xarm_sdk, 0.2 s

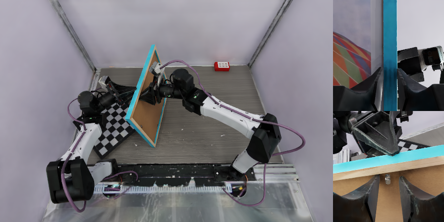R 278 131 309, 22 97 -11, 95 -24 -21, 30. L 299 168 317, 60 -80 8, 3 12 99, 20. Camera -116 16 856, 50 2 -87, 0 -100 -2
right.set_servo_cartesian([277.9, 131.2, 309.4, -117.4, -76.2, 14.1])
right.set_gripper_position(288)
left.set_servo_cartesian([298.6, 167.6, 316.7, 85.3, 5.7, 36.2])
left.set_gripper_position(189)

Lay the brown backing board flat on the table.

right.set_servo_cartesian([280.1, 142.4, 304.5, -117.6, -76.0, 14.3])
right.set_gripper_position(247)
left.set_servo_cartesian([297.7, 166.6, 316.9, 85.3, 5.7, 35.9])
left.set_gripper_position(0)
